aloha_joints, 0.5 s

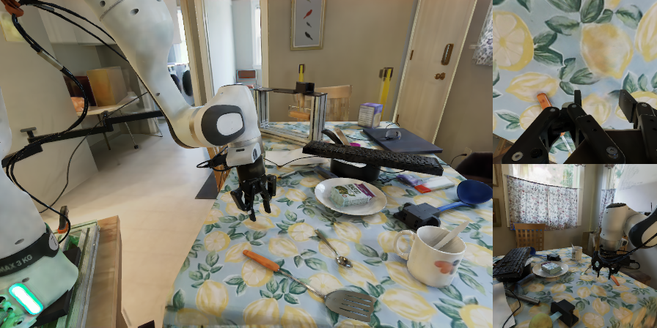R joints 6 18 -8 -135 -25 156 102, 524 -37 65, 7 -21 -98, 98 19 2, 50. Camera 289 -526 482, 35 83 -43, 91 -41 -6
[0.107, 0.316, -0.139, -2.355, -0.433, 2.722, 1.785, 0.57]

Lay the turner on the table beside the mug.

[0.084, 0.283, -0.301, -2.456, -0.725, 2.873, 1.696, 0.57]
